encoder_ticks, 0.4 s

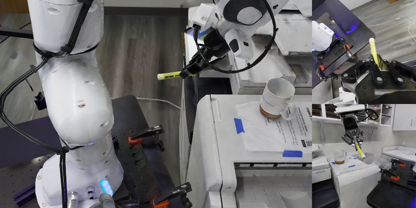R joints 1 7 14 -137 21 111 43, 323 173 189, -57 22 -79, 61 76 -22, 16. Camera -11 -460 839, 24 63 -74, 93 -36 0
2060,2126,2204,494,2282,3315,2540,16

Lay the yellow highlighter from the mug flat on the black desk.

2113,2124,2269,353,2343,3328,2353,0
